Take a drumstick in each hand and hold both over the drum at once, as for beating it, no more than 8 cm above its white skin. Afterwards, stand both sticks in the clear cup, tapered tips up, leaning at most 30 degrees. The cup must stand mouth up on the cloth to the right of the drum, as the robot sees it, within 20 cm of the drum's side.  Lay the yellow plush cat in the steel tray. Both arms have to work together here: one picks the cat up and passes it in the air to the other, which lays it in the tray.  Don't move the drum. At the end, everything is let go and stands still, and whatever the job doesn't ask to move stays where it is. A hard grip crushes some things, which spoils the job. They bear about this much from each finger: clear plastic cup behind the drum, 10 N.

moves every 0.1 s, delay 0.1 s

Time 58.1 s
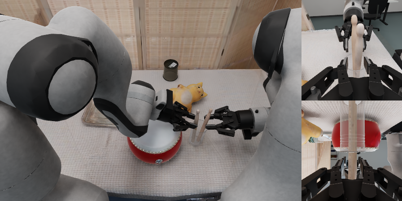C550 R556662359402521507493500400036e573545317 L544663360591541494493499400036e458541302

R499498500 L499497499
R500498499 L500497498
L500497498
L499497498
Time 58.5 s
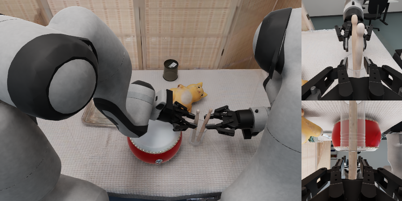C550 R556661359402521507493501400036e574545316 L544663360591541494493499400036e458541302

R514495497499498497500 L486492500500499502500
R528491495498497495500 L472488502500498503500
R541486495498496492500 L460483502500497505500
R538487498498498493500 L462484499499497504500
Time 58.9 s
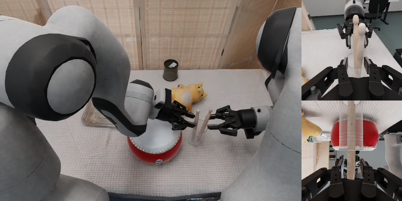C550 R560660357403523504496500400036e575544314 L540662362591542495494501400036e456540300

R534487503498497492519 L459480498498496506540
R529489505498496490519 L457479497498496507540
R527491506497494488518e507493479 L454478497497495507540
R514494516496492486507 L452477503498493510530
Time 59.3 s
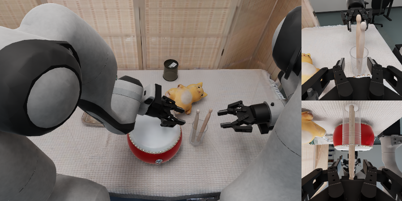C550 R570656359405531501499500400055e578542308 L529657364588547499498501400062e453538291

R501496524496491484500 L452477507497490513518
R491499528496490483500 L457478509498490514506
R483501531496489482500 L458478511498489515500
R481503532496489481500 L458479512498488515500
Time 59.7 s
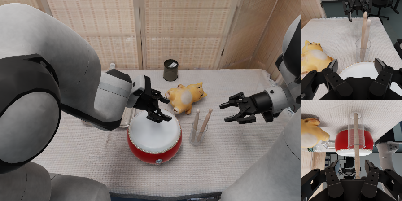C550 R570654366411544493506497400055e578540304 L517652369582558505506501400080e450536280

R483503530496489482500 L459481512498488514500
R484504531496489482500 L458481513498488514500
R485504532496490482500 L457481513498487515500
R487505531496490482500 L459482513498488514500
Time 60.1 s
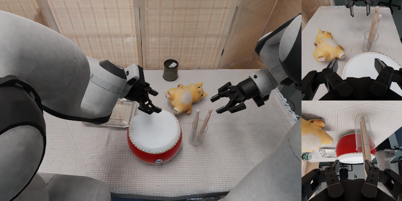C550 R564653376420558484516494401055e576539303 L505647374571569513516502401080e450536271

R487506532496490481500 L460481514498487514500
R487508533495490480500 L460480515498487515500
R488511532495490481500 L463481516499487514500
R488514534494489480500 L463480517499487514500
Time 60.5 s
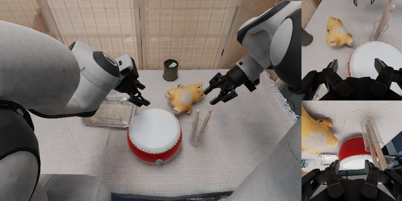C550 R558651384432569477522490403055e572540305 L493642380558579519527504404080e450537265

R489516536494489479500 L462479518499487515500
R490517535494489479500e467517538 L463481517499488514500
R489517537494489479500 L463479519499487514500
R488516537494489479500 L462479520499487515500
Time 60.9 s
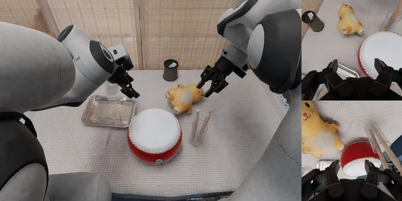C550 R553651393447579469529483406055e565542311 L481637385544587524536507407080e453537262

R490515536495490480500 L464480519499487514500
R490514536494490480500 L463480519500487514500
R488513536494489480500 L462480519500486514500
R487513534493489480500 L464481517500487514500
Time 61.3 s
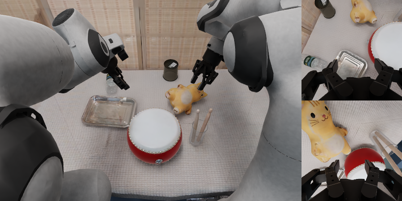C550 R549652403464586465534477409055e558547318 L470632392528592527544513411080e456538262

R484515537493488478500 L476485511500490510500
R482517540493487476500 L487490505499493505500
R485517533494490480500 L495495500499496502500
R484520534494490480500 L498497497498497501500
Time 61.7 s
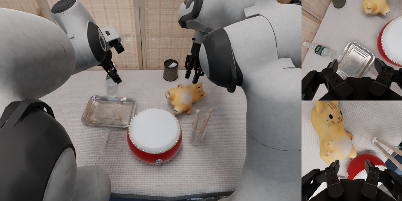C550 R543652413483590460538468413055e550554326 L464629395519594529548517414080e458538263

R485521531494490480500 L498498497498497501500
R486520529494490480500 L498498497498497501500
R489518522495492484500 L499497497499497501500
R489518518495493486500 L499497498
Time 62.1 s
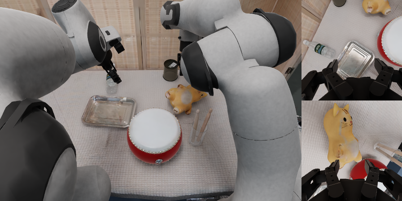C550 R539655421500590457539461417055e543563333 L463629395518594529550516415080e458538263

R491517515495494487500 L500498498
R492516513496494488500 L500498498
R492516512496495489500 L500499498
R492516511496495490500
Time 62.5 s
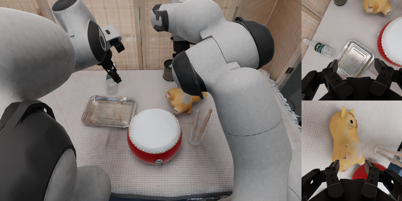C550 R537657425509589456539456419055e539569338 L463629395517594529551516415080e458538263

R492515509496495491500
R493515509497495491500
R493515509497496491500
R494515507497497492500 L500502499
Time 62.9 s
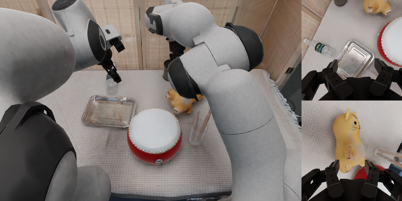C550 R535658427515589456539454420055e537574340 L463628395517594529550517415080e458538262

R495514505497497494500 L500502499
R497513503497498495500 L499501499
R498512501497498495500
R498511500497498496500
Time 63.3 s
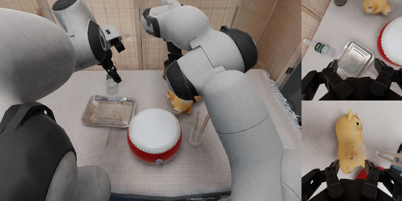C550 R534659428517588456539453421055e537577342 L464629395517594529550516415080e458538262

R498511500497498496500
R497511500498498497500
R498509501498499497500
R499505501
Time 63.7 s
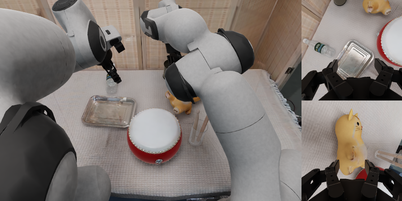C550 R534661428521586454538450423055e536579343 L463629394517594529550516415080e458538262

hold
R501497501
R501496500
R501496499
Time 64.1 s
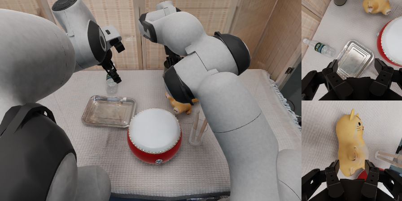C550 R534662429522586454538449423055e536581344 L463628394517594529550517415080e458538262

R500498498
R499498497
R499498497
R499498497
R499499497
R499499497
R499499497
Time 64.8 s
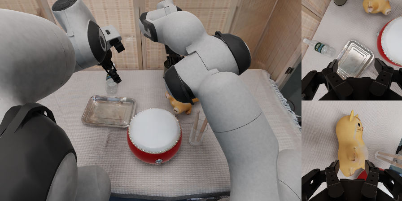C550 R534661429522586454538449423055e536581344 L463629394517594529551517415080e458538262

R499500497
R499501497
R499501498
hold
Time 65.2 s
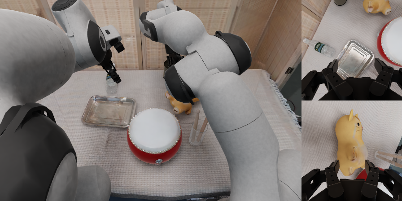C550 R534661428521586453538449423055e536581344 L463628394517594529551517415080e458538262

hold
hold
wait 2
R502512495
R504524489
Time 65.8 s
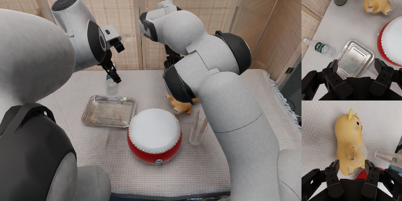C550 R534662428521586453538449423055e535580343 L463628394517594529551517415080e458538262

R505532484
R506535481
R505526483
R504517488
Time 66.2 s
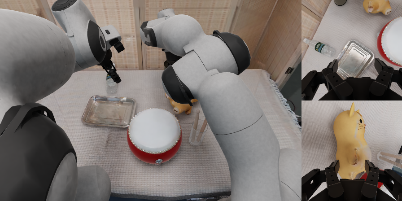C550 R535672423522586453537448423055e534579341 L463628394517594529551517415080e458538262

R503507494
R503500499
R502498501
R502498503
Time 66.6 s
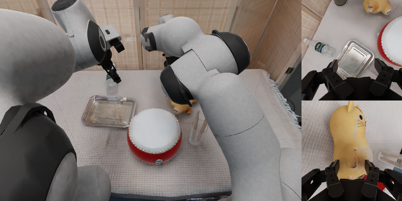C550 R535674421521586453537448423055e533577340 L463628394517594529551517415080e458538262

R502499503501499501460
R502500503501499501460
R502500502501499501460
R502500501501499501460
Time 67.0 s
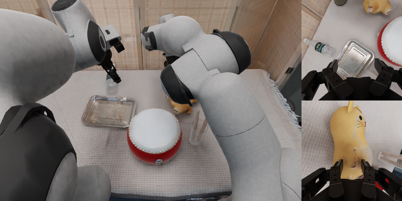C550 R535673422521586453537449422026e533577340 L463628394517594529551517415080e458538262

R501501501500499501473
R501502500500500500480
R500502500500500500480
R500502500500500500480
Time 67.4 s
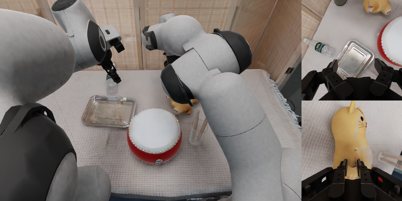C550 R536673422521586454538450422020e534575339 L463628394517594529551517415080e458538262

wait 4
R499478500500502500490
R499455501501503500490
R499432500501504501490
R497415500501505501490
R494409500502506501490
R493411500502507499490e520477492
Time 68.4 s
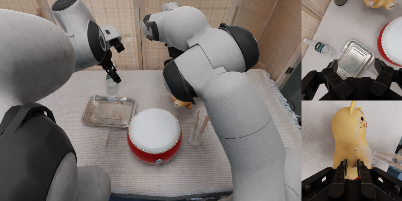C550 R536655422517588455537452421020e536570336 L463628394517594529551517415080e458538262

R483425499502509498490e515484494
R474438499503511497490
R464457499503513497490
R457472499503514498490
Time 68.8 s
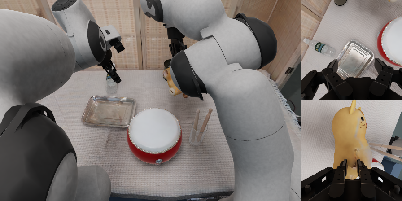C550 R530636422513589457530455416020e538565333 L463628394517594529551517415080e458538262

R454482498503514499490
R451487497503514499490
R450488497504515499490
R448488499504515500490
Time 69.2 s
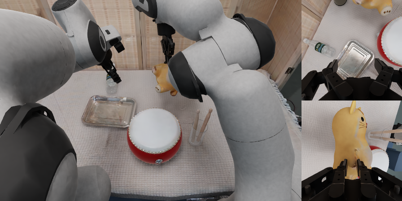C550 R516633420509591459519458411019e536565332 L463628394517594529551517415080e458538262

R460489501504512500490
R460489501504512500490
R458489502504513501490
R455489502505514501490
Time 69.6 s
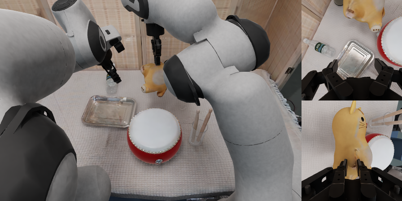C550 R504633419505592462510462408019e534565330 L463628394517594529551517415080e458538262

R461489502504511501490
R465489501503510500490
R469490501503510501490
R472490502503509501490e501501502
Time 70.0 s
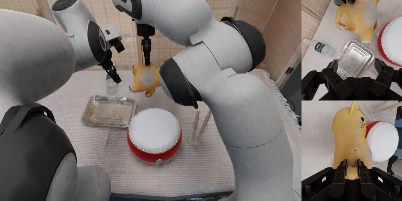C550 R494632418501594465502465406019e532565329 L463628394517594529551517415080e458538262

R475491503502508501490
R478490501502507501490
R482488502501507501490
R485488503501507501490
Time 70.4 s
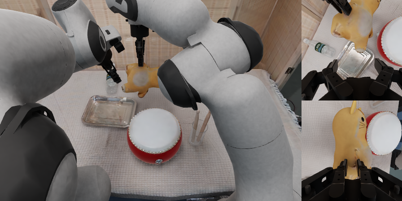C550 R488633418499594467498467406019e531565328 L463628394517594529550517415080e458538262

R486487502501506501490
R485488502501506501490
R484489502501506501490
R486489502501505501490
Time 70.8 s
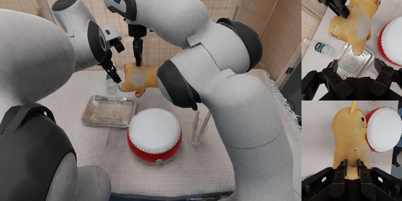C550 R486632418498595468494468405019e531565328 L463628394517594529551517415080e458538262

R489490502501504501490
R491490502501503501490
R492490502500503501490
R493490502500503501490
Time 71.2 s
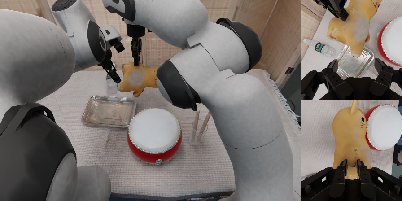C550 R484632418498595469494469405019e530565328 L463628394517594529551517415080e458538262

R493490501500503501490
R495492501
R497494501
R500497500
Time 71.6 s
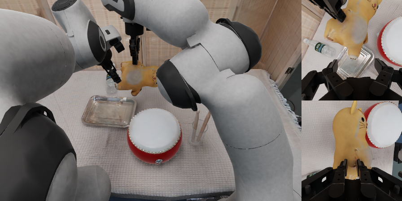C550 R482630418497595470492470405019e531565328 L463628394517594529551517415080e458538262

R502499499
R502500499
hold
hold
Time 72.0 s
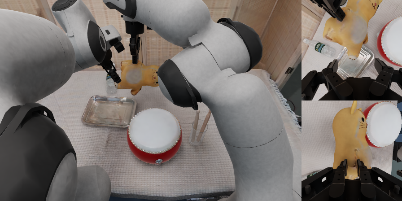C550 R483629418496595469491468406019e531565328 L463628394517594529551517415080e458538262

hold
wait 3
L503514504500501500500
L506527509500502501500
L509537512
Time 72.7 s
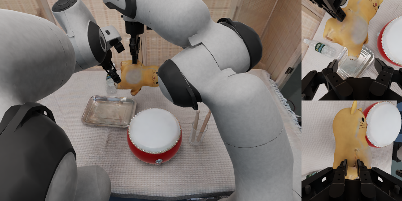C550 R483629418496595468492468406019e531565329 L463630395517594530550518415080e458538264

L510540513499503501500
L510535512498502501500
L508528511
L506520510499501501500
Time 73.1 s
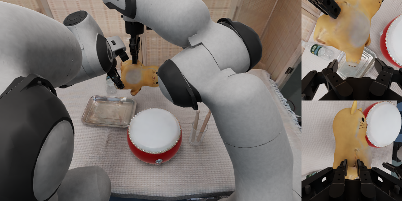C550 R483629418496595468492468406019e531565329 L466642398517595528548517414080e456537272

L505514509
L505510508500501501500
L505508508
L505507508
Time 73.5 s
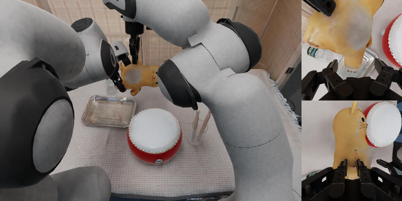C550 R483630418496595469492468406019e531565329 L466646399516595527546517413080e454536277

L504505507
L503505507
L503506507
L503505507
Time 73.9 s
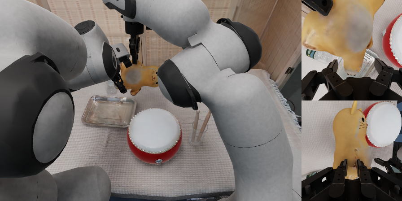C550 R483629418496595469492468405019e531565329 L467649400516595527546517413080e454536279

L503503506
L503501506
L503499505500500500460
L503498505500499500460
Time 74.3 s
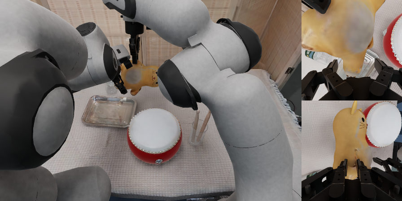C550 R483629418496595469492469405019e531565329 L467650400516595527546517413078e454536280

L503498505500499500460
L502498505500499500460
R499500501 L502500503499499499460
R498500501 L501501502499499499462
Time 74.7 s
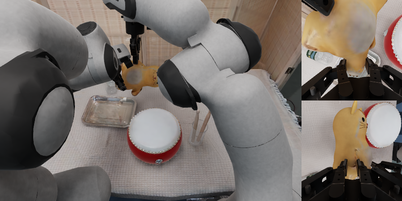C550 R483630418497595468491468406019e531566329 L467649401516595528545518413038e454536281

R497500500 L500500502499499499462
R497499500 L500500501499499499462
R497499499
R498499499
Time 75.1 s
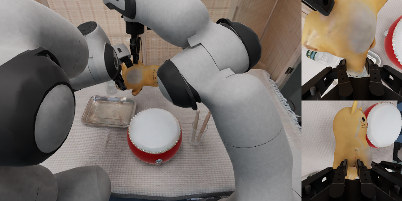C550 R483630418497595469491469405019e531566329 L467650401516595528546518413038e454536281

R498500498
R499500498
hold
hold
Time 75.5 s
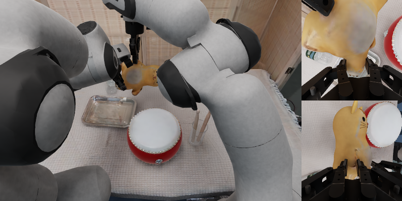C550 R483630418497595469491469405019e531566329 L467650401516595527546517413038e454536281

hold
hold
R500500499500500500536
R500500499500500500536
R500500499500500500536
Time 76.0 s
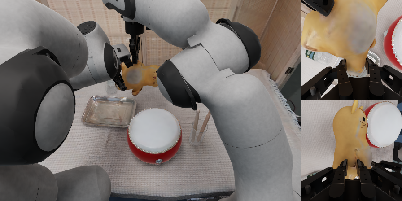C550 R483630418497595469492469405027e531566329 L467650401516595527546517413038e454536281

R501500499500500500527
R503500501500501500516
R505499502
R505499502 L499501498
